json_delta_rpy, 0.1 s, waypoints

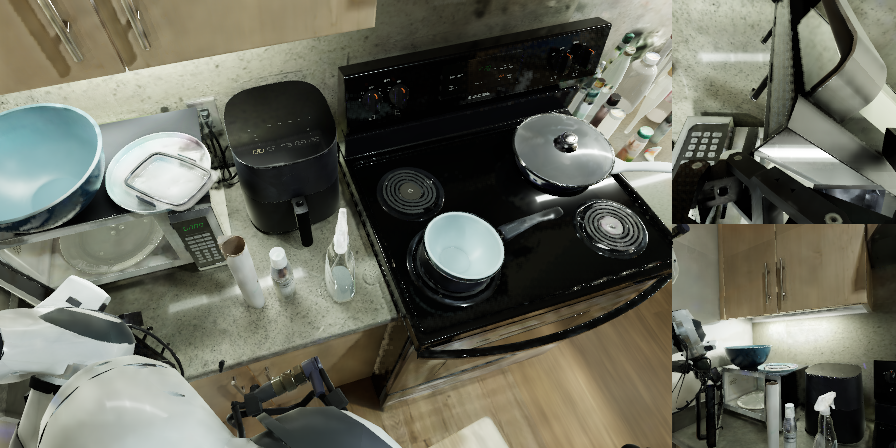R 555 265 249, 39 -8 -92, 17 99 -2, 88. Camera 146 -1 1007, 48 -23 -84, -43 -90 0

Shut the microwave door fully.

{"arm": {"position": {"x": 21.8, "y": -45.8, "z": -0.1}, "rotation": {"roll": 0.7, "pitch": 0.2, "yaw": -5.9}}}
